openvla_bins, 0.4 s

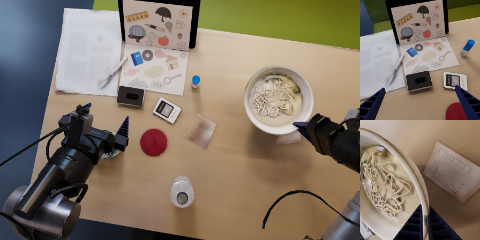R 346 15 786, -28 -35 90, 50 74 44, 8. L -188 -20 691, 27 -71 65, 94 33 -3, 103. Camera 904, -1 -6 -100

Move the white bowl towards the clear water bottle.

106 191 123 129 124 83 0 128 128 128 128 128 128 255
